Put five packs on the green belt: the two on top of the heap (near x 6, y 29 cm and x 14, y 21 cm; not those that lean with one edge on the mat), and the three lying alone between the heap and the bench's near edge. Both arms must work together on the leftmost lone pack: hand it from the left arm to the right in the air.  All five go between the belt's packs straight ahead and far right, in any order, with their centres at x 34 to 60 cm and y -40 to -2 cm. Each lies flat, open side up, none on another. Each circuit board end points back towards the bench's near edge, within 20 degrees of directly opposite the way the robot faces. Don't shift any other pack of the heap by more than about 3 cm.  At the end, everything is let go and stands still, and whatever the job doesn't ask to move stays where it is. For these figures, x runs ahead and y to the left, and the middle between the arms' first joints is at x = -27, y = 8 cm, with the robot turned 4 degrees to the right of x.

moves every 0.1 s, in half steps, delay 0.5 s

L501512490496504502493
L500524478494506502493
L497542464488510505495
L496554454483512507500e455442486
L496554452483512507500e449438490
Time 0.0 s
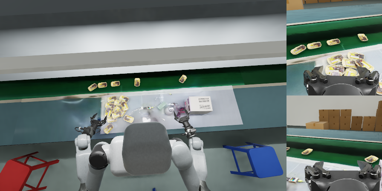C571 R576796316471527592595499530090e583737164 L411795305519559578598497479089e415750161

L500558448484512505500
L502556450486514505500
L500558450483514507500
L498558452483514507500e459462507
L500558452483514507500e457462509
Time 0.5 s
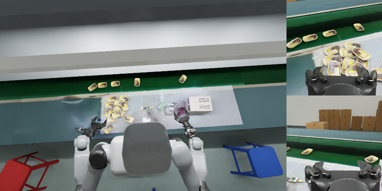C571 R576796316471527592595499530090e583737164 L411804296523568570596498471083e409742159

L497552456483512509500
L499544464485514509500
L498536472485514509500
L498532476485514509500
L499526482487514509500e447480532
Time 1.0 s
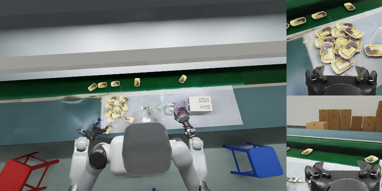C571 R576796316471527592595499530090e583737164 L411818285527577557591498459083e400733160

L499524484485514509500e445478536
L501520484485514509500
L503516490487512509500
L500514494489512509500
L500510498491512509500e452482544
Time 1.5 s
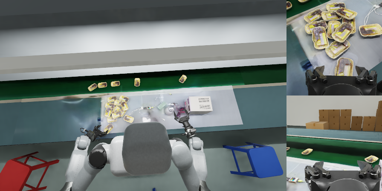C571 R576796316471527592595499530090e583737164 L411826279526586544586500448083e390729165

L500508498491510507500e457478541
L506508494492508503500
L506510496494506504500
L502510498496504504500
L500506500e485488517
